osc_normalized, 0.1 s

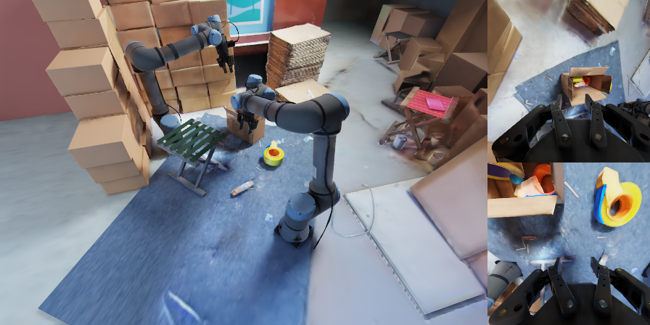R 247 56 214, -22 1 -98, -1 -100 -1, 66. L 477 406 401, 0 -35 -94, 2 -94 35, 52. Camera -573 -646 1034, 53 46 -71, 66 -75 0

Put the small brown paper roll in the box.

[-0.110, -0.119, -0.081, 0.006, 0.043, -0.035, -0.49, 0.000, 0.000, 0.000, 0.000, 0.000, 0.000, -0.20]
